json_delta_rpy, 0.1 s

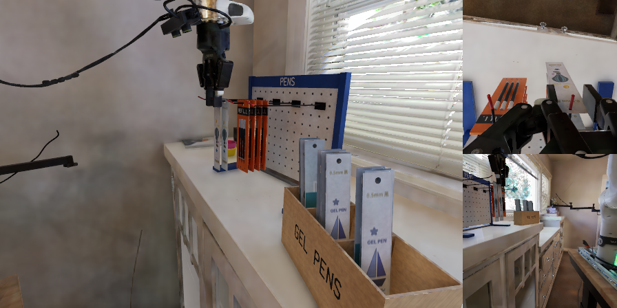R 550 14 230, -2 0 -100, 21 98 0, 33. Camera 163 -463 272, 66 70 -27, 73 -68 0

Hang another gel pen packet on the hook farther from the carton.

{"arm": {"position": {"x": -0.7, "y": 0.3, "z": -0.6}, "rotation": {"roll": -0.2, "pitch": 0.1, "yaw": 0.2}, "grip": 0.56}}
